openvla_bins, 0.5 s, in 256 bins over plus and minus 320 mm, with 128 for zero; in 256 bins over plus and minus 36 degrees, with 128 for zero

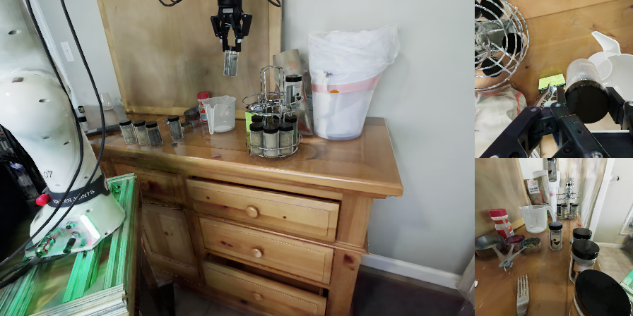R -18 -351 768, 2 87 49, -83 -25 50, 46. Camera 354, -9 -88 -46

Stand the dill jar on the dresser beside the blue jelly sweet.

81 167 139 122 130 125 16
